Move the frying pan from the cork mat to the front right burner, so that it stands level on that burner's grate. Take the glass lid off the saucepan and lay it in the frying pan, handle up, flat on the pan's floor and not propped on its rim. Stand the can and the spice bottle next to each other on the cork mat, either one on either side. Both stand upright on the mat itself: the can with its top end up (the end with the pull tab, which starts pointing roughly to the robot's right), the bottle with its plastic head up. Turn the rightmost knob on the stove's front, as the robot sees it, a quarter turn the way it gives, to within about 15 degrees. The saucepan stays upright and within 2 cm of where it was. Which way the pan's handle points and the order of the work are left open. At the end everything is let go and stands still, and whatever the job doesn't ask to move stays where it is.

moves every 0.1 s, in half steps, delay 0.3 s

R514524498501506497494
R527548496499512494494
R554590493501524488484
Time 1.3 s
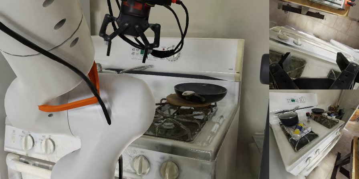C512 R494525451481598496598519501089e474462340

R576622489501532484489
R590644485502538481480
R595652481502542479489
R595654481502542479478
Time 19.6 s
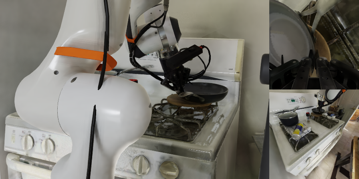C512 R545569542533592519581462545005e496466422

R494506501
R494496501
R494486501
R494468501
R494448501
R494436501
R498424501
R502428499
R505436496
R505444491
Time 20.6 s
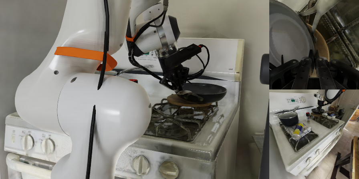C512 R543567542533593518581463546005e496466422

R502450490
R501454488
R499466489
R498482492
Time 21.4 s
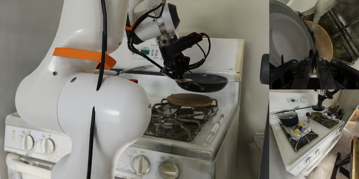C512 R544557542533593518581462546005e495464420

R500506500
hold
R500500504
R501500506
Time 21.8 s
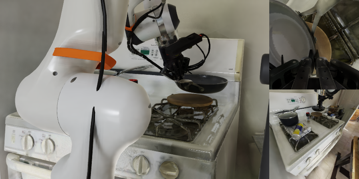C512 R544559541533593517581463546005e495464419

R501500506
R494498481503488501494
R486498456503476501494
R475496406502456499494
R464492363502440499494
R456486331501432497494
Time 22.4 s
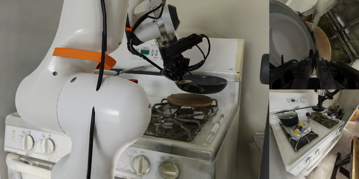C512 R543560541531593520579463549005e494463417

R451484311500428496494
R449482312500428496494
R450482318502430495494
R454480336504434494494
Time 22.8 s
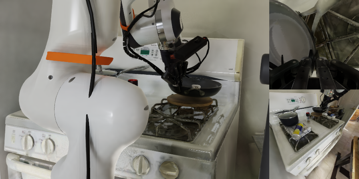C512 R539560524521594528560465572005e488456403

R458478354506440495494
R460482378506446495494
R462484397507452497494
R464498417506460499494
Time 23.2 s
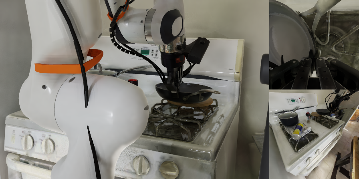C512 R533560500511594532532466589005e477452385

R465508433505468502494
R471520452505476502494
R476526467505482502494
R482532484505488502494
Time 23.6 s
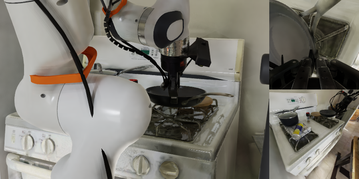C512 R530561487506593535513465593005e473452372

R489534496507492501494
R494530505507496501494
R499526512505498502494
R500516515
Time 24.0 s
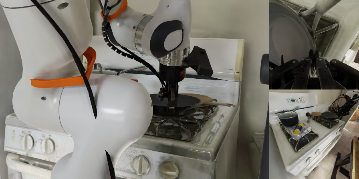C512 R527567480502594535504465594005e474452368

R503506516
R502504514
R501502513
R500502513
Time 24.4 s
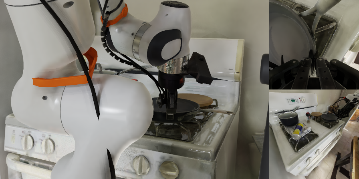C512 R527571479502593536503464593005e476452369

R500502513
R501502511
R501500511
R502500508
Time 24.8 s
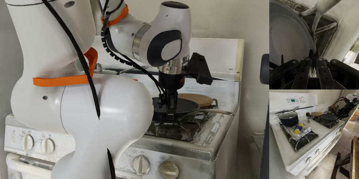C512 R527571479502593537503463593005e476452369

R502500505
hold
hold
hold
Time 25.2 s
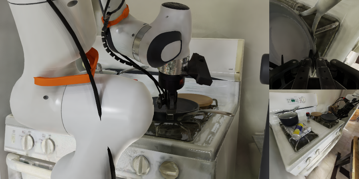C512 R527571481501593537503463593005e477452370

hold
hold
hold
R499500498500500500525
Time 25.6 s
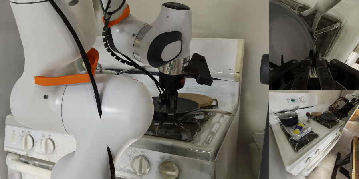C512 R527571481501593537503463593005e477452370

R499500498500500500525
R498500496500500500524
R495504494498500501514
R494508492498500501505
R494508492
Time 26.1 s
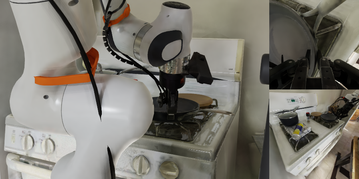C512 R528570482502592538503462592020e477452370

R494508492
R494506492
R495506494
R496502495
hold
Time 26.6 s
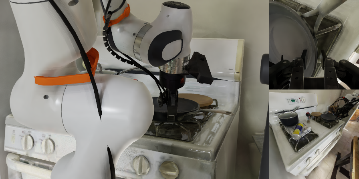C512 R527571481501593538503462593030e477452370

hold
R499470487
R499444478
R492412477501502502500
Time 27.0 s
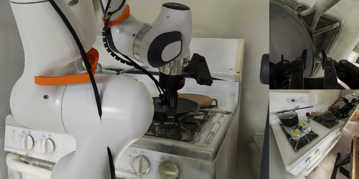C512 R527571481501593537503463593030e477452370

R486386480499506503500
R464394532499516512500
R443414581496524520500
R428440625494528525507
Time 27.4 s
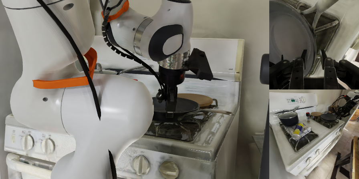C512 R526565479499593538504462593030e475453365

R418460654492530530507
R418472672492532535507
R419478680491534537500
R421480683491534537505
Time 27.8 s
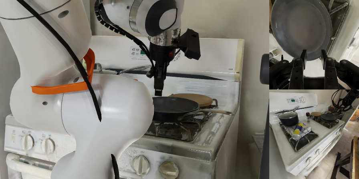C512 R516551488495592539516462591035e473454361

R422478685491534537500
R420478686491534537506
R420476686491534537500
R417476685491532537511
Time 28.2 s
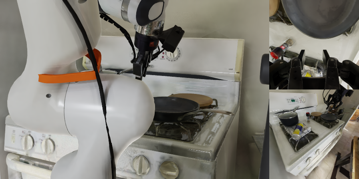C512 R503545510486591540536467587041e477452377

R416478688492532536509
R416478688492532536507
R415478688492534536500
R417480685492532536500
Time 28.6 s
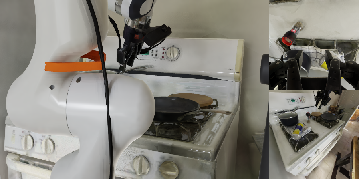C512 R488539537475588541556478580054e480454397

R418482682492532536500
R428500665493526532500
R435518646494520525500
R453532614495512518500
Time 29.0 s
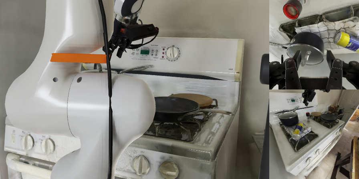C512 R476534557469584544569488571054e481459412

R466540588494508511500
R482532561496506506500
R492522541495504504500
R497514528
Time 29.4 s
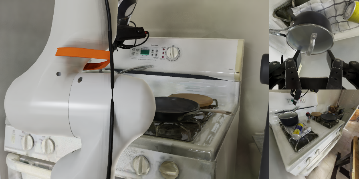C512 R467534574464581546576497565054e481466426

R500512520
R501514517
R500516515
R502518514
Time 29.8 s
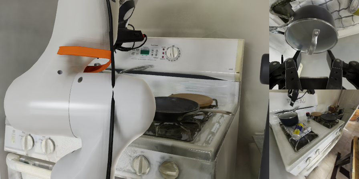C512 R465535578463581546577499564054e481470430

R502514510
R502508505
hold
R502496499
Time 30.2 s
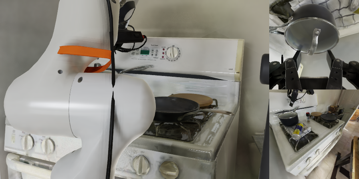C512 R465537580462581545577500564054e482471432

R501496497
R502498495
R502500495
R502500495
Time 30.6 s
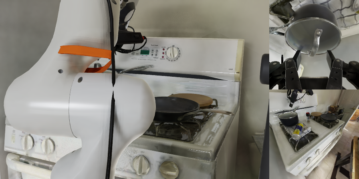C512 R465538581463581545577500564054e482472433

R500500496
R500500496
R500500496
R500500496
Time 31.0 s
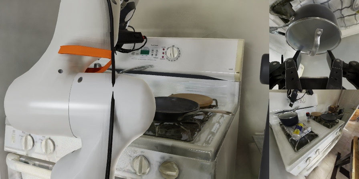C512 R465537581463581545577500564054e482472433

R500500496
R500500496
R500500496
R500500496
R500500496
R500500496
R494510505499508498500
R485520516497516497500
R478530528493526494500
R471536542493532494500
R472538550495532494500
R476536557497530493500
R483530558499526494500
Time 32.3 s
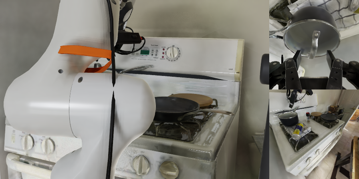C512 R463540580468584543582502557054e480473434

R485524559502524495500
R488518556503520497500
R491514552505516496500
R495508546505510498500
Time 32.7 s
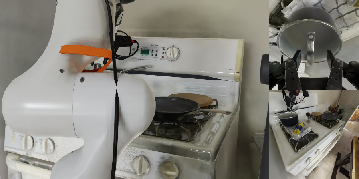C512 R459545583476587543589502546054e477475437

R496504539505508498500
R497502537505506498500
R496500535505504498500
R494500531505502498460
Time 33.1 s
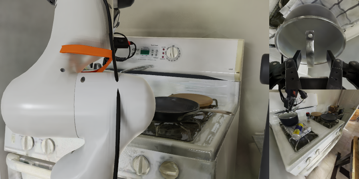C512 R458547585478588543591502542054e475477439

R494502531505502498460
R495502527505502498460
R497502521504502498460
R500500513504502498468
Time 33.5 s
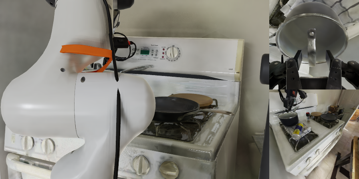C512 R459547586479587544591502541046e475478440

R501498506502500499477
R500498500503500501483
R500496500503500501483
R500496500503500501483
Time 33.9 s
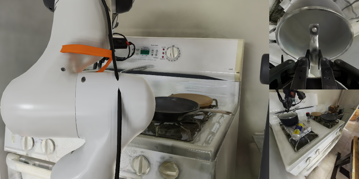C512 R458547589480587545592500540016e474481442

hold
hold
hold
R498498496
R498492496
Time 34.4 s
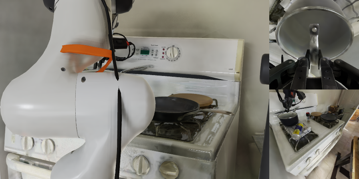C512 R458547590481587546592500540016e474481442

R498484495
R498472495
R498460495
R498444495
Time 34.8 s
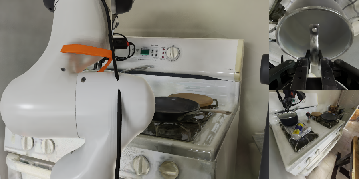C512 R458547590481586546592499539016e474481442

R498432492
R499434487
R499444483494498501490
R501460482491498500490
R501474482491500500490
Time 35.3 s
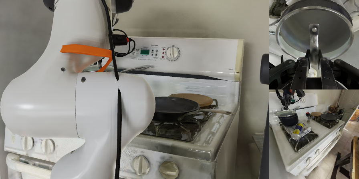C512 R458542592481585549592498539016e474480441

R501484484492500502490
R501488484492500502490
R501490484492500502490
R501490484492500502490
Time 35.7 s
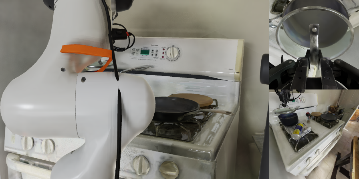C512 R458537592481585549592498540016e474480441

R500490487494500501490
R501490488
R500494491
R499498494
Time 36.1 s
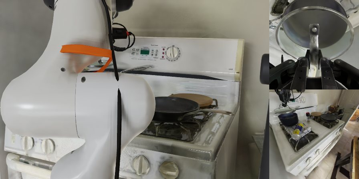C512 R458537590480586547592499539016e474479441

hold
R499504498
R499504498
hold
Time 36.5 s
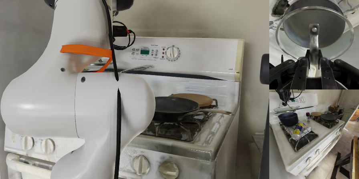C512 R458535590480587546592500539016e474479440

hold
hold
hold
hold
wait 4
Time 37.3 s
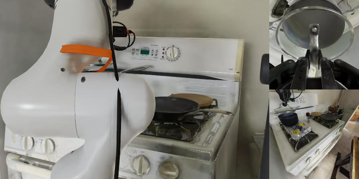C512 R458536589480587546592500540016e474479440

R518498481
R535500460
R565500422
R588498389
R602498361
R605496344
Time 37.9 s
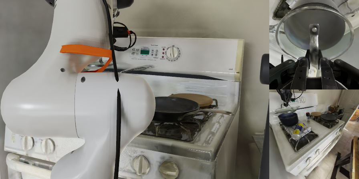C512 R461537587481587546592500539016e475476438

R603498336502496504490
R601498335502496504490
R600500338503496503490
R599498345505496502490
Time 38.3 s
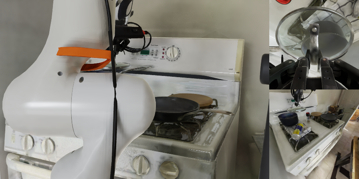C512 R477537571482588545592499538016e480466425

R600498349506498504490
R602496352508498503490
R604496356508498503490
R604496358508498503490
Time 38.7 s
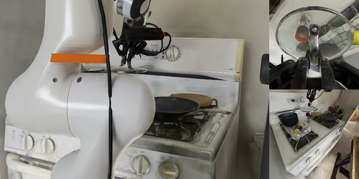C512 R495538546481588543592500539016e482456405

R594508369506498504490
R583518379506498504490
R569532396506496504490
R560540411507496506490
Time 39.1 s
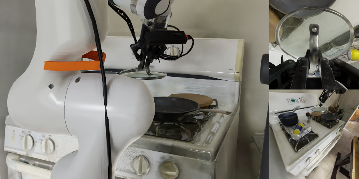C512 R512540525483588544592499539016e482452391

R550542431507498506490
R545540449508498503490
R534528469508500503490
R527518483509500500490
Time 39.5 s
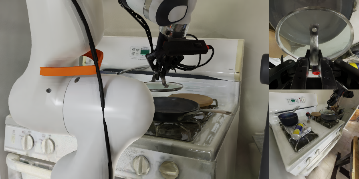C512 R521547511482588543592500539016e481452383

R521502497509500500490
R517490508511500499490
R515482513512500501490
R515480513512500501490
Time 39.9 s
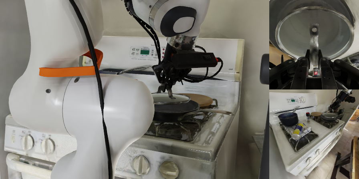C512 R525555503480589542592501540016e482452382

R515480513510500502490
R515480513509502500490
R512482512507502501490
R508486512
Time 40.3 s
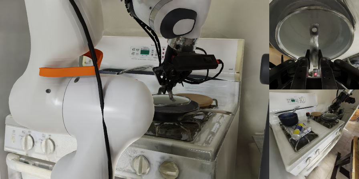C512 R525555503480588543592501540016e482452382

R504490509
R502494508
R501498506
R500500504
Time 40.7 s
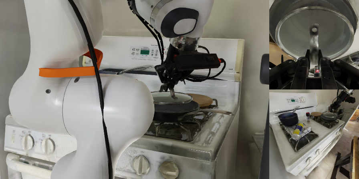C512 R527553503480587546592500539016e482452381

R499502503
R499504503
R498504501
R498504501
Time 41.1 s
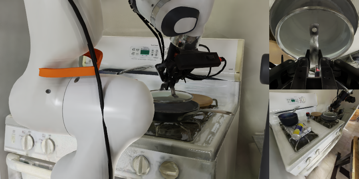C512 R527553504480586546592500539016e482452381

R498504501
R498504501
hold
hold
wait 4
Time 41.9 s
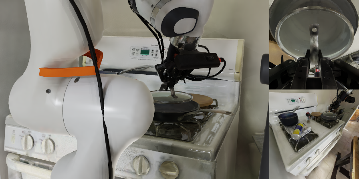C512 R527553504480587546592500540016e482452382

hold
R499510498
R501520497
R501532497
R503540497
R505546496
R506546495
R506544495504498494490
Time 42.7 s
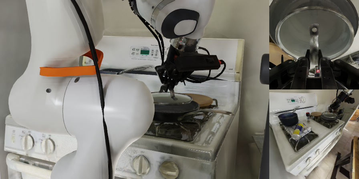C512 R527556504479587545592502539016e483452384

R506540493504500494490
R506532493504500494490
R505526491503500492490
R505516491503500492490
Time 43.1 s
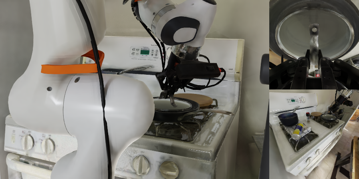C512 R527561504478587545592503540016e484452387

R505512491504500494490
R505508491504500494533
R505508491504500494533
R505508491504500494533
